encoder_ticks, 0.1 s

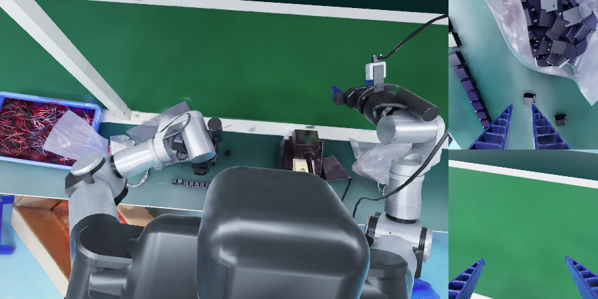R joints -24 -38 -11 -103 -45 68 -97, 541 -326 208, 78 20 -59, 26 -97 2, 103. L joints -42 37 -48 -110 51 97 -54, 292 101 40, 0 -1 -100, 98 -20 0, 26. Camera 81 28 972, 27 2 -96, 9 -100 0
1779,1611,1928,872,1536,2827,942,103,1572,2471,1507,794,2624,3149,1439,26

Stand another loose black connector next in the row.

1779,1611,1928,872,1536,2827,942,103,1540,2447,1472,846,2621,3121,1439,26
